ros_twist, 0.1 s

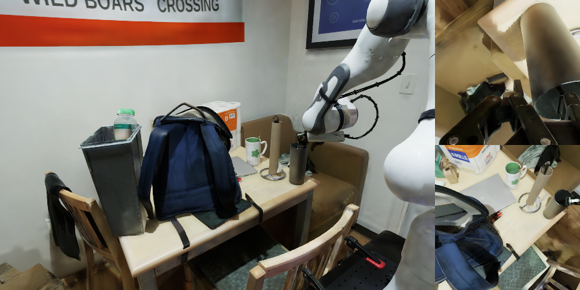R 563 -356 180, 38 -24 -90, 58 82 2, 36. Camera -61 516 588, 80 -49 -35, -54 -84 -4

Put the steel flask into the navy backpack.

twist: {linear: {x: 0.000, y: 0.000, z: 0.000}, angular: {x: 0.00, y: 0.00, z: 0.00}}
gripper: {position: 0.032}
